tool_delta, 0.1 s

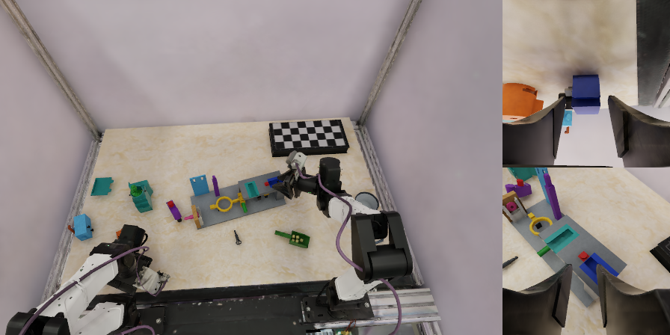R 88 840 515, -86 25 45, 46 -2 89, 35. L -418 946 255, -25 97 7, -32 -1 -95, 61. Camera 983, 0 83 56, 100 0 0

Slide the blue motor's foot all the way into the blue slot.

R500500500500500500501 L500500500500500499501
